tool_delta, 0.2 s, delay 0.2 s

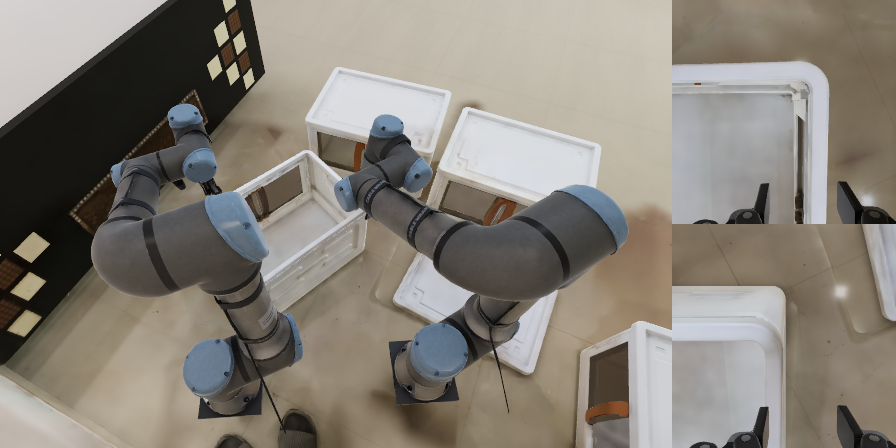R 61 940 635, -16 98 -12, 64 1 -77, 50. L -399 929 684, -7 100 -5, -63 -1 77, 50. Camera 1280, -2 85 53, 100 2 0

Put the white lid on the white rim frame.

R591626516499506489499 L431399460499494492501
